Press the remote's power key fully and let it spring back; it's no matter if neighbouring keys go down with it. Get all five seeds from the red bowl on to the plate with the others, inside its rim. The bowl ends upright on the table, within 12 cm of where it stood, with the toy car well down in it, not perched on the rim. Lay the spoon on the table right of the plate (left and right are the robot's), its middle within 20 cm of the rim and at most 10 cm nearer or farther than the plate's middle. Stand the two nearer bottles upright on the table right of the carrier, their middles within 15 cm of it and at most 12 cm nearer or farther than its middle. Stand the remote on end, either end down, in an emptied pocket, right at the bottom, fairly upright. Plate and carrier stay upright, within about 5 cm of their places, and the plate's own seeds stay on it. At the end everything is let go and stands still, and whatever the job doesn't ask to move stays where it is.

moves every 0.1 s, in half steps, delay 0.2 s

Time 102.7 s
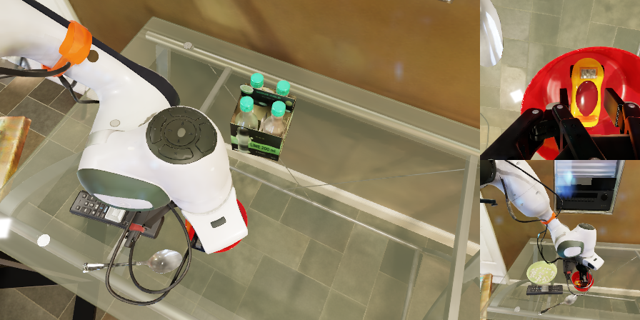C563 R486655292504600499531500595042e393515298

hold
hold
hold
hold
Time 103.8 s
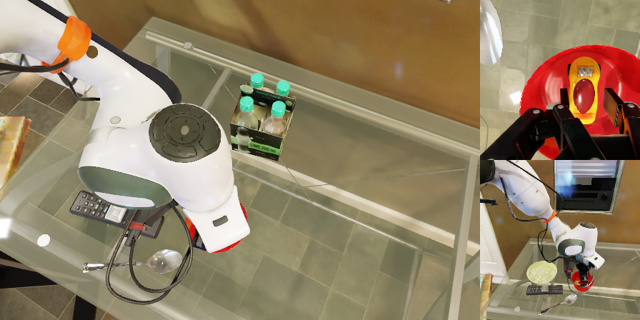C563 R487653293503600500531499595041e392514297

R502374543499462494500
R503406556498454492500
R504434565498448492500
R507452566496448493500
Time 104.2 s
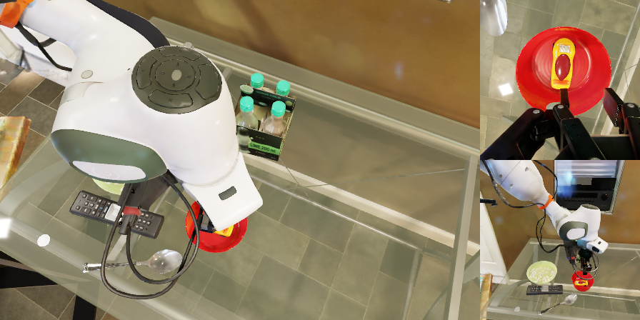C563 R489634298505600503519496598041e385507296

R510460564496446493500
R514460562496446493500
R515456561496446493500
R517454560496448493500
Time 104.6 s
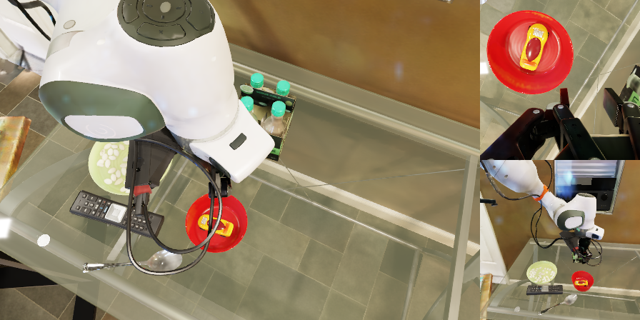C563 R491626309508599506492495600041e381505296

R517452560496448493500
R517452560498448492500
R519454559498446492500
R519456559498446492500
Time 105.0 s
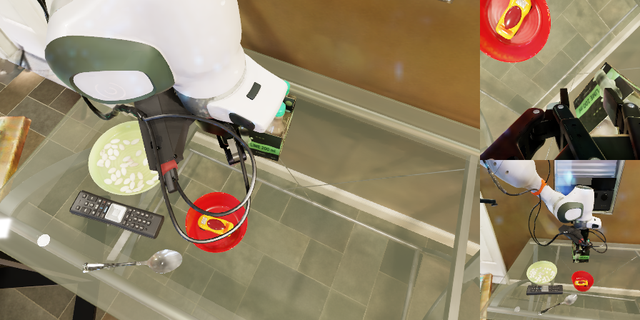C563 R494620320510599509466495594041e381504297

R520456558498448492500
R518462554499450494500
R520470549499454494500
R518482538499464494500
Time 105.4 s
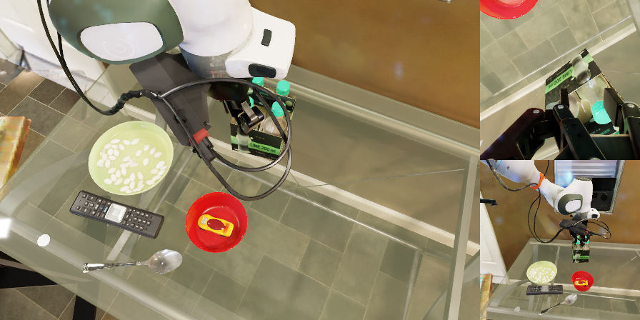C563 R497612330511599513441496581041e381504298

R518494531500466496500
R518504526500468496500
R517508525500472496500
R516510523501476497500
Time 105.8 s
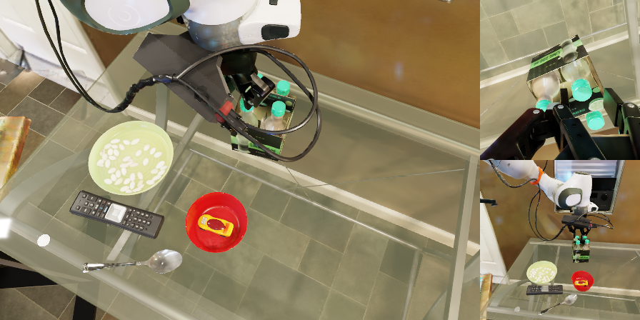C563 R498608336511598516426498567041e381505298

R513514518501480497500
R513518513501480497500
R512524512501480497500
R511524510501482497500
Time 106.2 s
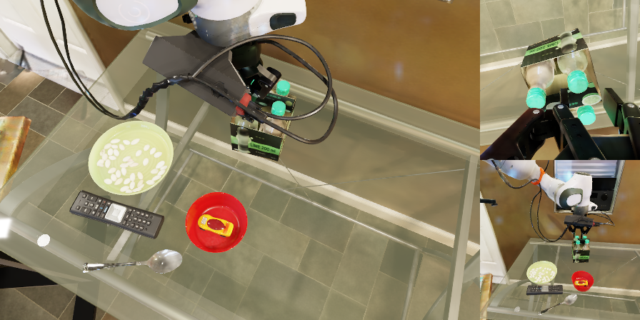C563 R499608339510598517418499557041e383506298

R512520509501488497500
R511514507501494497500
R512510504
R510508506
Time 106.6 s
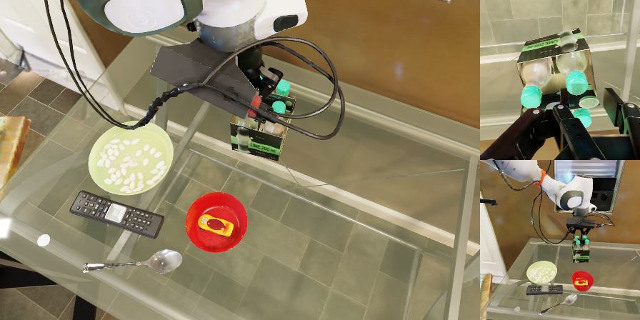C563 R499610340509598518413499549041e384507298

R510506506
R510508506
R509508504
R508506502
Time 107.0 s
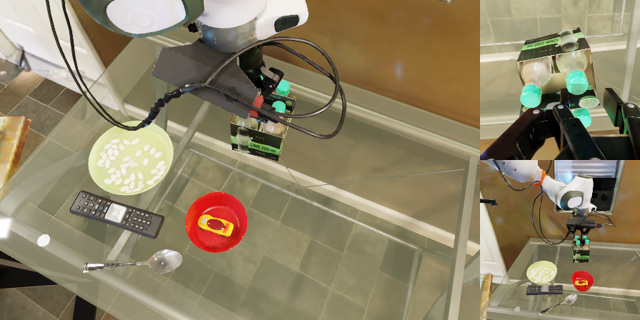C563 R499610340509598519413499549041e384507298

R508504502
R505502501
hold
hold
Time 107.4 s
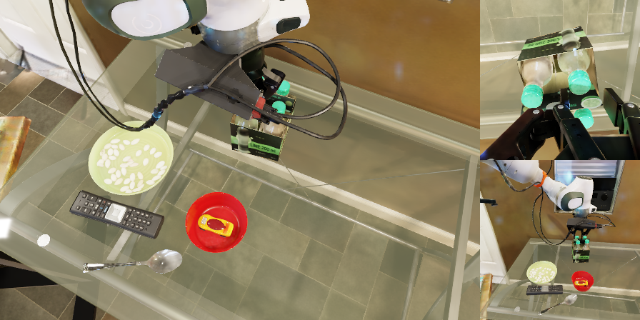C563 R500611341509598519413499549041e385508298

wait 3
R499518498
R498538497
R498548497
R496554498
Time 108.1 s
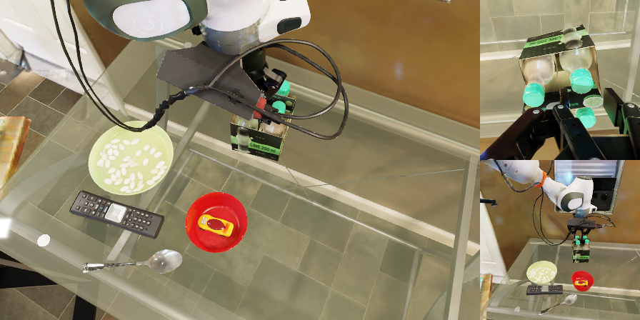C563 R501612341510598519413500549041e386508298

R493542497
R493530497
R492514498
R492506498
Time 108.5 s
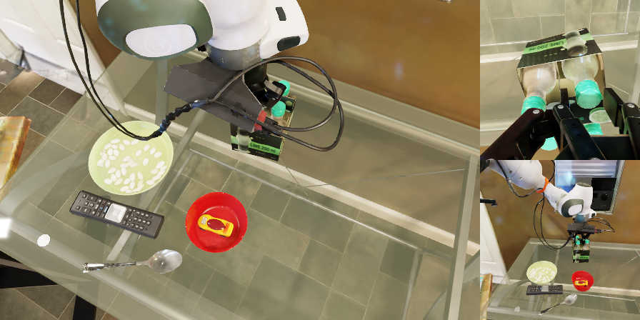C563 R502619341510598519413500549041e388510299

R492502498
R491502496
R491502496500500500460
R491502496500500500460
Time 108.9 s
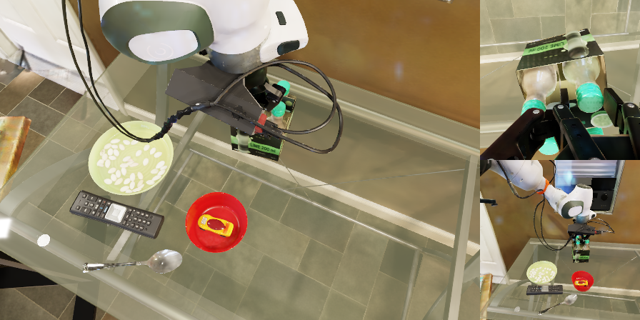C563 R502620341510598519413500549041e389511299

R491502496500500500462
R491500496500500500472
R491500496498500501475
R491500496498500501475
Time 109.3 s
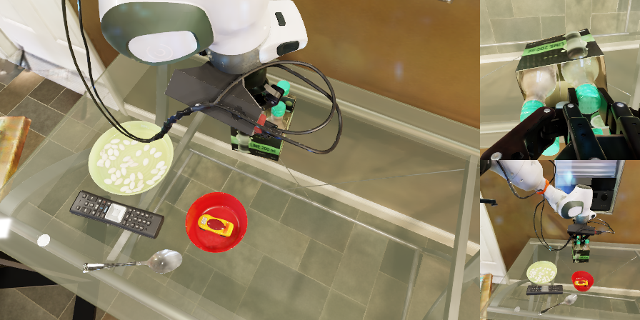C563 R502620341510598519413500549026e389511299

R492500498498500501475
R493500497
R493500497
R493500497
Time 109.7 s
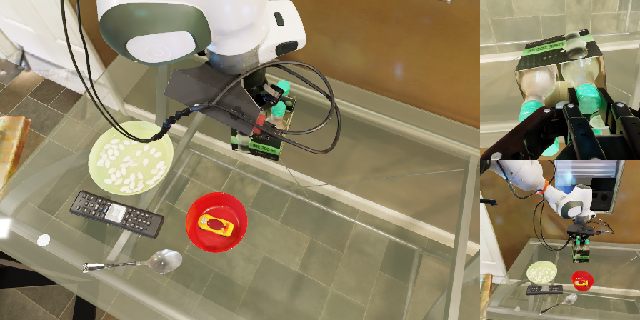C563 R502620341511598519413500549026e388510299

R493500497
R492480495
R490458494
R491430496
R492400495
R497374495
R501358495
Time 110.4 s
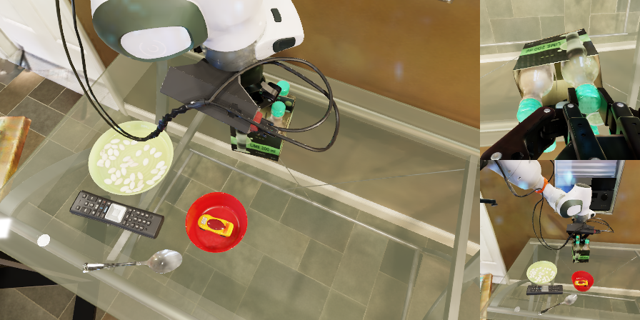C563 R500617341510598519413500549026e386509299

R505354497
R510354497
R512366497
R514378496
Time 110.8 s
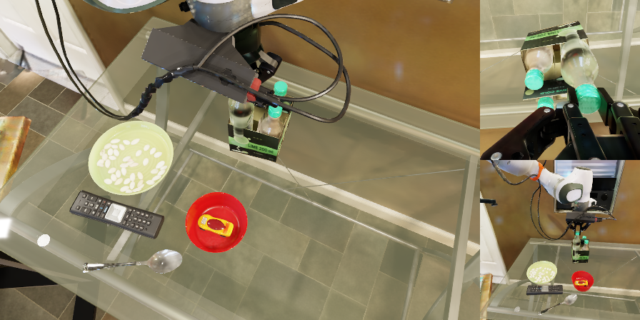C563 R499601341510598519412500548026e380504297

R513404476
R516424453
R526452426
R535472410
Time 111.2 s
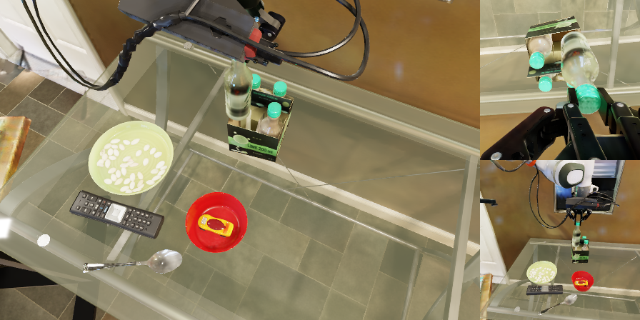C563 R497586340510598519412499548026e376501296

R538482407
R554498423
R570510442
R586522456
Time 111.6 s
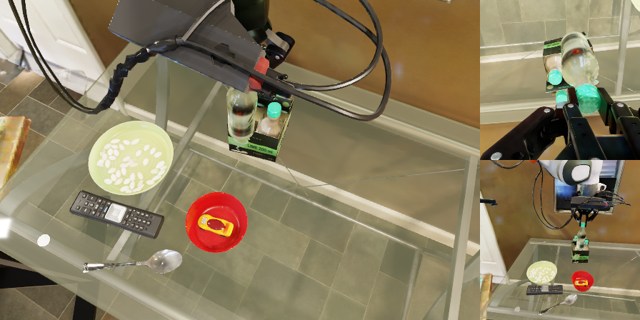C563 R499584326510598518413500550026e376501293

R579516476
R585526486
R590534491
R597544491
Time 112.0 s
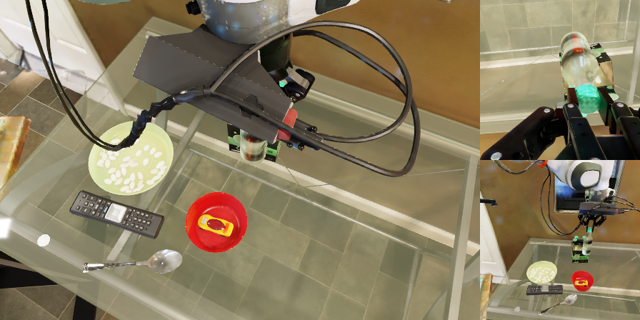C563 R505589318509598517413500550026e381504292

R584532492
R574544495
R564554499
R561564501504498495490
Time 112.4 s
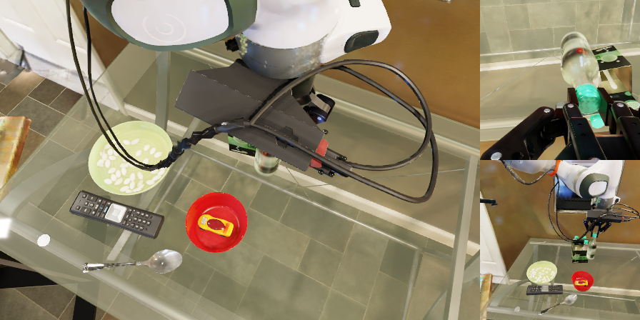C563 R512596316508598517413499550026e388509292

R555548502503500493490
R551546504503500493490
R545540506503500493490
R544536507505500492490
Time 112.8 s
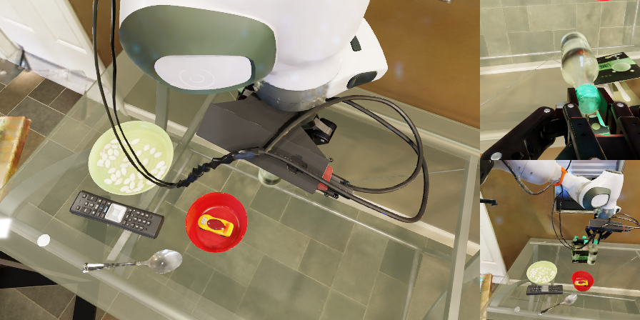C563 R515608315507598517413498549026e394514292

R539532507505500492490
R537526508505500492490
R532520507503500493490
R530514508504500495490
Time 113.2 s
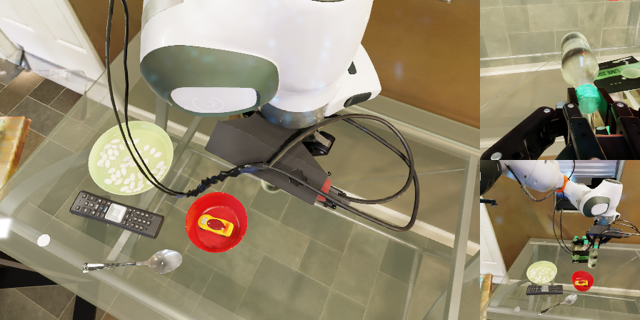C563 R516614315507598517413498549026e396517292

R530512508504500495490
R530510508503500493490
R530510508505500492490
R530510508505500492490
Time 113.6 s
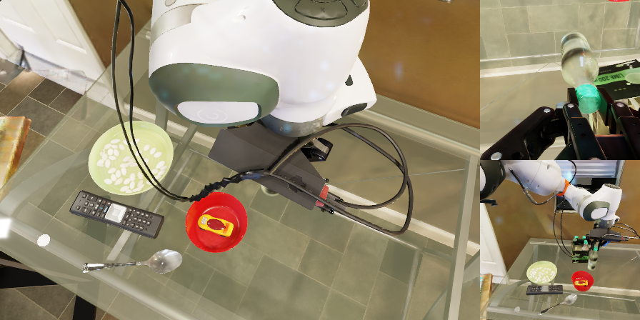C563 R517619315507598516413498549026e398519292

R528506509503500493490
R527500507504500495490
R526500508504500495490
R526500508504500495490
